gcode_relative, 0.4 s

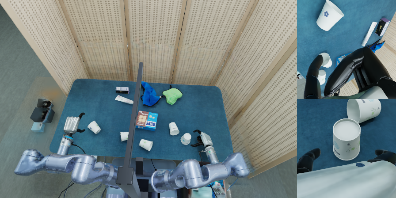R 330 -354 64, 18 74 -65, 97 -23 1, 97, tips 1 78 135, -4 158 143, -19 81 100, -37 87 95, -48 85 69. L 327 416 221, 51 -40 -76, 85 7 52, 95, tips 3 75 136, 11 156 145, 23 81 93, 34 84 74, 48 88 61. Camera -136 -42 1262, 55 3 -83, 7 -100 1

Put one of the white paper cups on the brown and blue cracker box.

T1 G91 G1 X0.6 Y5.8 Z-8.3
